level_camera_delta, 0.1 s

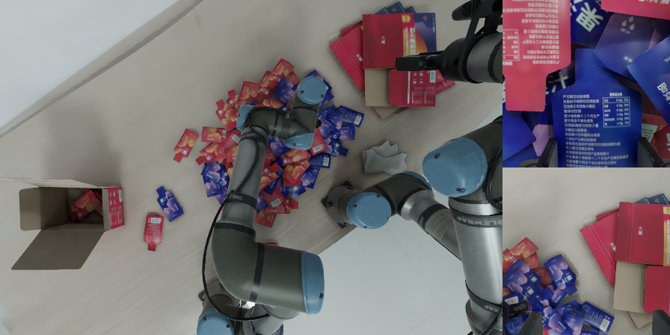R 384 560 281, -6 89 45, 99 0 13, 88. L 154 960 245, -3 100 -2, -90 -4 -43, 65. Camera 999, 0 100 5, 100 0 0

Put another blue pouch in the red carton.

R500500500500500500501 L498496504500500500476
